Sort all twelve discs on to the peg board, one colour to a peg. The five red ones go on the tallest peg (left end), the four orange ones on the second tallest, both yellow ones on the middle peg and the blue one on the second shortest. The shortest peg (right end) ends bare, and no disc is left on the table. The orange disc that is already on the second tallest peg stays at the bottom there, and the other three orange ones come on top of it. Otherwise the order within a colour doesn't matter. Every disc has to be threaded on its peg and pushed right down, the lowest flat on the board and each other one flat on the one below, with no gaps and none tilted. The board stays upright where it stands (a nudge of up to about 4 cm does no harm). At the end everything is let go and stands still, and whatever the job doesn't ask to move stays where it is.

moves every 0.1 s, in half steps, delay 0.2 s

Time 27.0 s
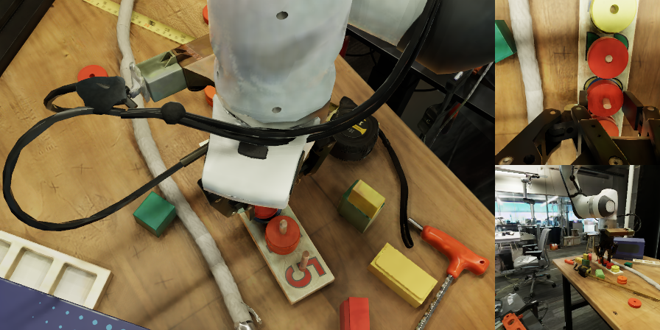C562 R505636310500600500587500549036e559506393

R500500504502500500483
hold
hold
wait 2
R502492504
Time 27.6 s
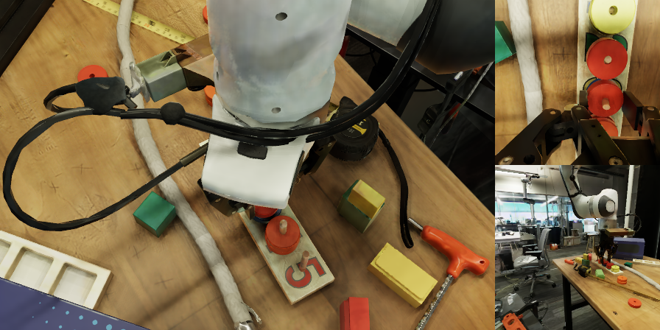C562 R505636310500600500587500549036e560506393

R503486508
R503476506
R503468506
R503458506
R503452506
R502450504
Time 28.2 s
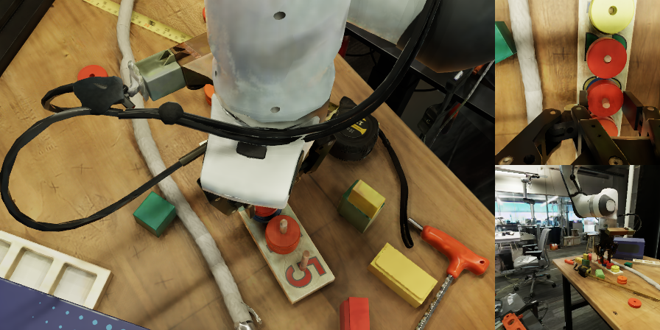C562 R505635310501600501587499549036e560506394

R500452502
R507458493
R514466483
R528466462
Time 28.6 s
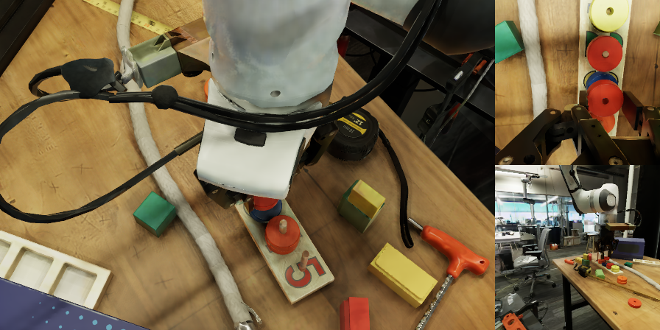C562 R504630310501600501587499549036e561504395

R537464449
R535468449
R533478451
R526490456
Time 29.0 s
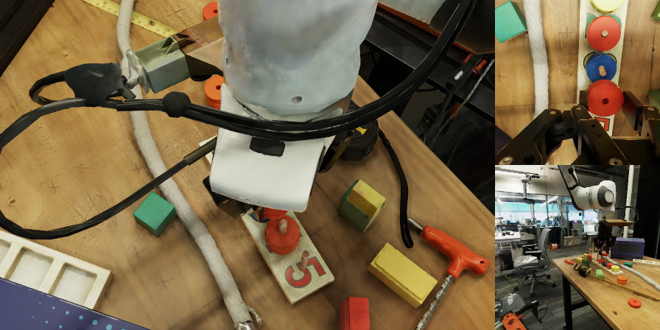C562 R508625304500600501586499550036e562504395

R520498462
R515502465
R513504469
R511502473
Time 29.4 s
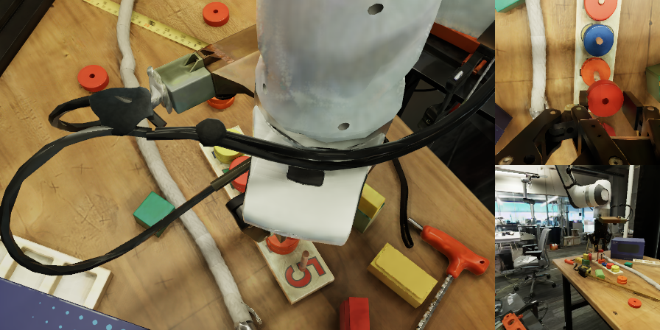C562 R512623298500600500586500550036e563505393

R508500479
R506502480
R508506483
R508508483
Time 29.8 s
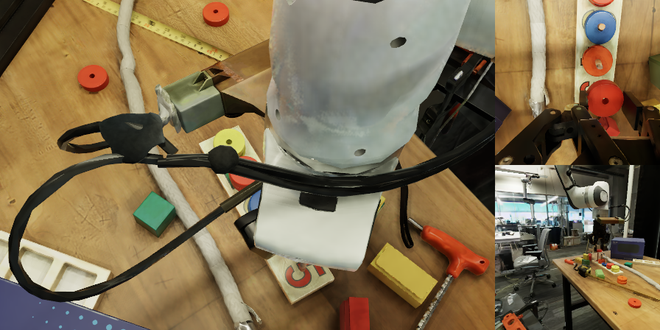C562 R514624295500600501586500550036e563506391

R508508483
R507506487
R505502488
R503500492
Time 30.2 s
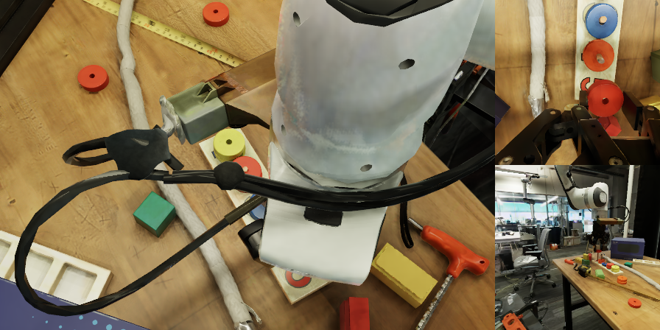C562 R514625294500600501586499550036e563507390

R501498494
R501498494
R503498494
R503500494
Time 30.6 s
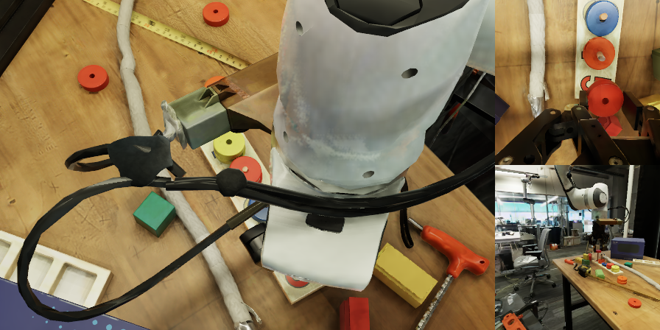C562 R515625293500600501587499550036e563507389

hold
hold
hold
hold
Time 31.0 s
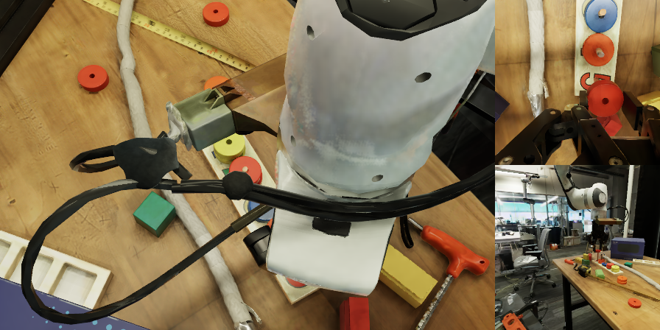C562 R515625292500600501587500549036e563507389

hold
hold
hold
hold
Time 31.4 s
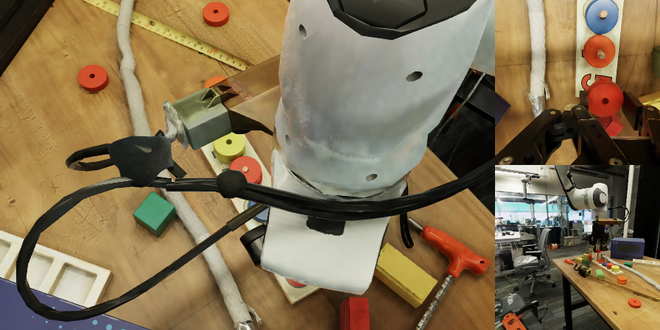C562 R515625292500600501587500549036e562507389

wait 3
R498502500
R498504500
R498504500
R498506500
R498504500
R498504500
hold
R498504498
R498504498
hold
hold
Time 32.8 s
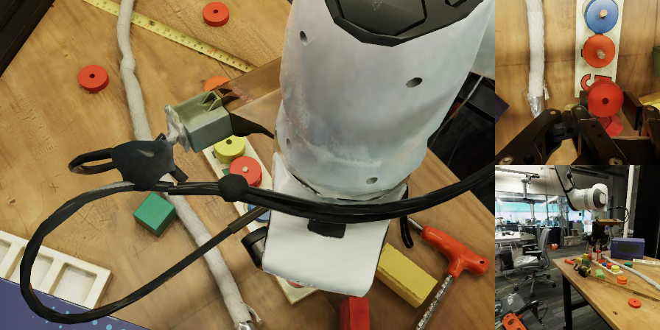C562 R515626292500600501587499549036e562508389

hold
R500502500
R500502502
hold
